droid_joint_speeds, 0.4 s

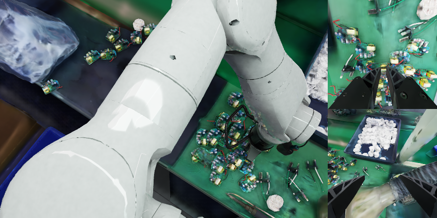R joints -21 12 0 -131 96 37 -20, 357 -316 229, 53 14 -83, 25 -97 -1, 89. L joints -5 -87 52 -89 -85 38 -8, 343 20 38, 0 -1 -100, -100 0 0, 19. Camera 39 141 805, 31 20 -93, 55 -83 0

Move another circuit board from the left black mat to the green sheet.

[0.00, 0.00, 0.00, 0.00, 0.00, 0.00, 0.00, 0.01, -0.02, 0.01, -0.01, -0.02, -0.01, 0.00, 0.00, 0.66]
